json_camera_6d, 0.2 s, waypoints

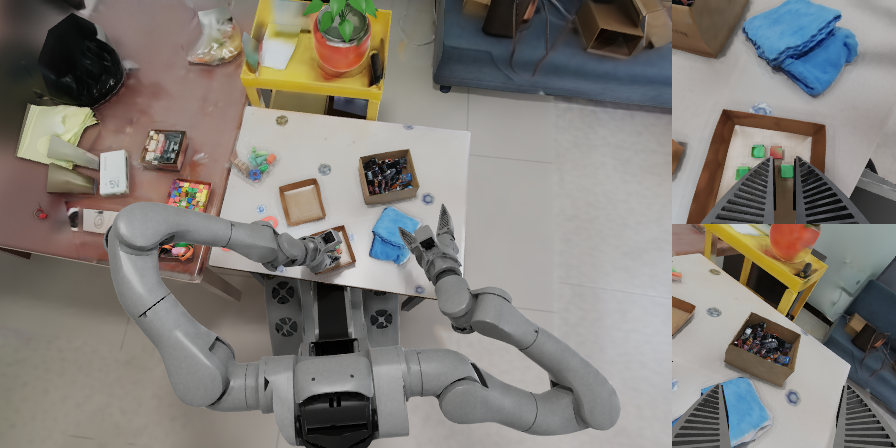R 234 -12 1140, -6 -56 83, 85 -47 -26, 119. L -4 95 1315, 39 9 92, 46 85 -27, 20. Camera 1329, -1 -31 -95
{"right": {"position": [0.234, -0.012, 1.140], "rotation": [-0.530, -0.683, -0.503, 0.846, -0.467, -0.256], "gripper": 0.119}, "left": {"position": [-0.004, 0.095, 1.315], "rotation": [0.800, -0.527, -0.287, 0.459, 0.846, -0.273], "gripper": 0.020}}

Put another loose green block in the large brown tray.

{"right": {"position": [0.234, -0.012, 1.140], "rotation": [-0.530, -0.683, -0.503, 0.846, -0.467, -0.256], "gripper": 0.120}, "left": {"position": [-0.004, 0.094, 1.302], "rotation": [0.801, -0.528, -0.282, 0.458, 0.844, -0.280], "gripper": 0.022}}
